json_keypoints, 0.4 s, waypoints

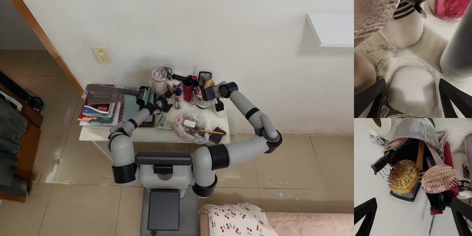R 509 -227 281, 57 7 -82, -31 94 -13, 90. L 581 35 25, 58 -43 -69, -65 -75 -8, 64. Camera -176 -39 1235, 47 1 -88, 4 -100 1
{"right": {"points": [440.8, -235.2, 379.6, 526.0, -278.4, 288.6, 492.1, -175.2, 273.9]}, "left": {"points": [510.7, 86.2, 107.5, 553.3, 2.9, 21.4, 608.2, 66.2, 28.4]}}

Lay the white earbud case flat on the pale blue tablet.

{"right": {"points": [440.6, -235.0, 379.4, 525.9, -278.1, 288.5, 492.0, -175.1, 273.7]}, "left": {"points": [511.0, 87.1, 93.5, 552.5, 3.0, 7.5, 608.2, 66.7, 13.9]}}
